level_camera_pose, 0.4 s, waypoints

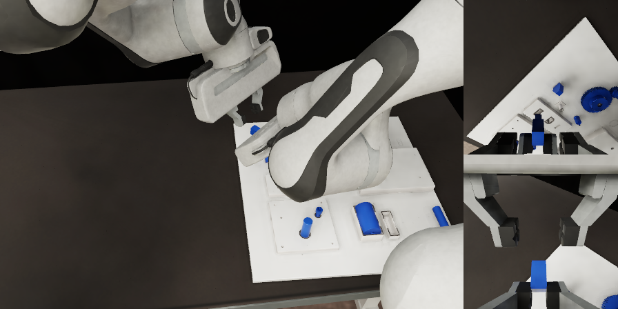R 72 592 587, -45 79 42, 67 -1 74, 11. L 42 563 614, 32 91 -28, 66 0 75, 33. Camera 708, 2 74 67, 100 -2 0
R518648397455579542567499574011 L511641404532591472566500575033

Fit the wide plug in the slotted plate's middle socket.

R518649396455579541567499574000 L510640403531591472567500575035
